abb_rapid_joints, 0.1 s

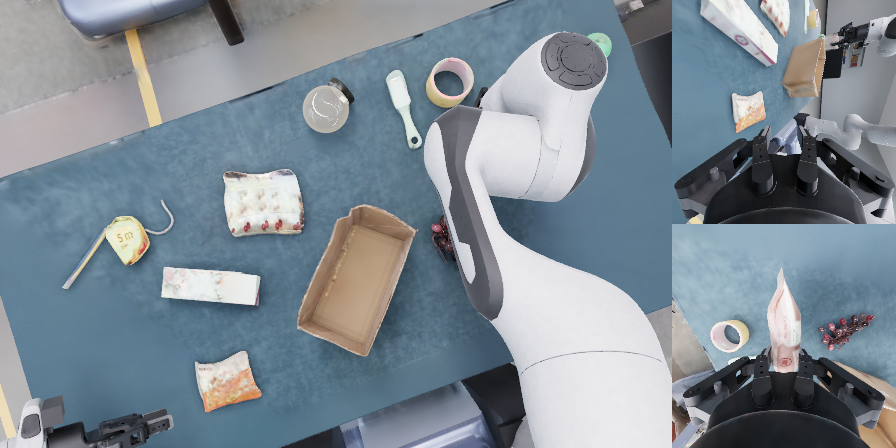R joints -123 -35 117 -112 38 123 38, 601 -247 166, 0 0 -100, -96 29 0, 37. L joints 36 16 13 -129 -32 88 28, 310 409 162, -9 -86 -50, -6 -49 87, 42. Camera 483 48 952, 7 -3 -100, -30 -95 0
T_ROB_R: MoveAbsJ [-122.9,-34.8,117.3,-112.5,37.6,123.4,37.8], vmax, fine, tool0;
T_ROB_R: g_MoveTo 37.3;
T_ROB_L: MoveAbsJ [35.8,15.8,12.9,-128.9,-32.2,87.9,27.9], vmax, fine, tool0;
T_ROB_L: g_MoveTo 42.1;

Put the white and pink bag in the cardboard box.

T_ROB_R: MoveAbsJ [-123.1,-34.9,117.4,-112.4,37.6,123.7,37.6], vmax, fine, tool0;
T_ROB_R: g_MoveTo 37.2;
T_ROB_L: g_MoveTo 42.2;
